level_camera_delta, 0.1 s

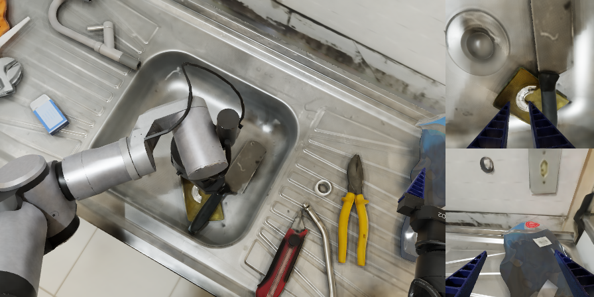R 399 804 176, 33 28 90, 93 4 -35, 103. L -52 987 221, 0 100 0, 75 0 -66, 29. Camera 1029, 0 96 29, 100 0 0

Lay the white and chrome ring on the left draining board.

L498502497500497500499
